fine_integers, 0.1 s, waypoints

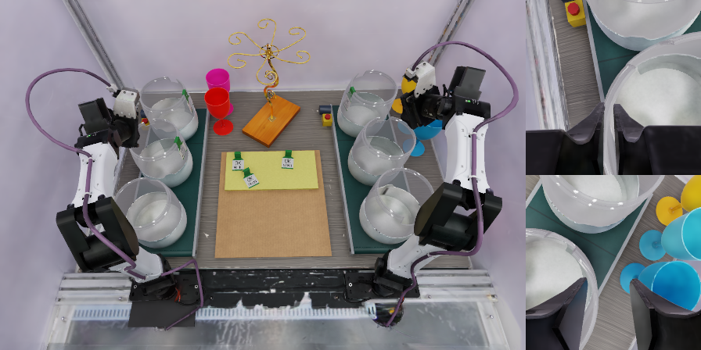R 428 -395 247, 74 25 -62, 48 -85 23, 41. L 410 406 193, 78 -4 -62, -17 -97 -14, 8. Camera -169 8 955, 49 2 -87, -1 -100 -2
42816,-39464,24678,-26805,-8640,-13630,4114,40953,40601,19317,-27601,3367,-13370,771

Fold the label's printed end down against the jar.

42807,-39473,24643,-26772,-8640,-13632,4008,40849,40730,19550,-27512,3339,-13345,0
